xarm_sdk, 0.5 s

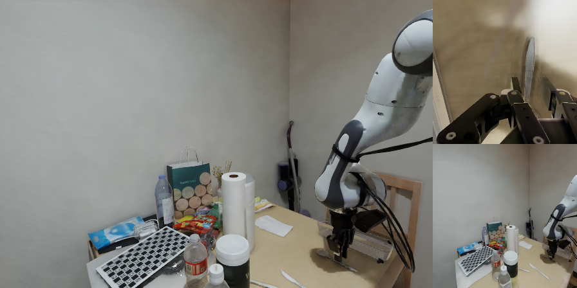R 463 -248 32, -3 1 -100, 9 100 1, 30. Camera 175 471 539, 80 -58 -15, -59 -80 -4
arm.set_servo_cartesian([462.9, -248.1, 31.7, 179.3, -1.6, 175.1])
arm.set_gripper_position(292)

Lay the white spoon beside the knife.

arm.set_servo_cartesian([469.8, -247.5, 15.7, 179.7, -0.1, 174.0])
arm.set_gripper_position(289)
